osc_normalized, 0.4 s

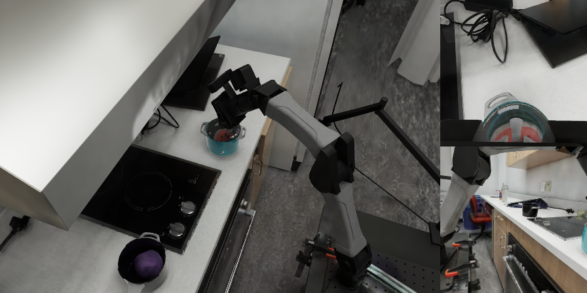R 531 -109 103, 71 2 -70, 1 -100 -1, 21. Camera 68 515 883, 40 -52 -75, -79 -61 0

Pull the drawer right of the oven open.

[-0.049, 0.006, 0.137, -0.005, -0.071, -0.010, 0.43]
